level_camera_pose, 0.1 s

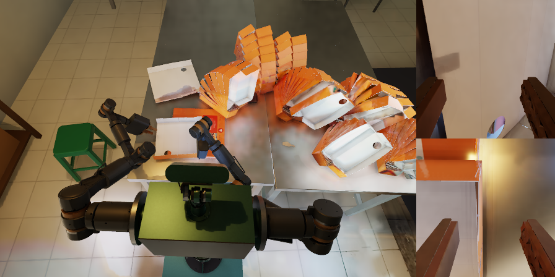R -44 1094 562, -14 99 -1, 5 0 -100, 30. L -315 1122 707, 74 67 4, 67 -74 2, 36. Camera 1195, 0 86 51, 100 0 0
R489773390486599499505500400030 L421781427574567504567426502036

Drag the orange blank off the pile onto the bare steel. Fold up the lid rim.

R489776391486599499505500400030 L421784427574567504567426503036
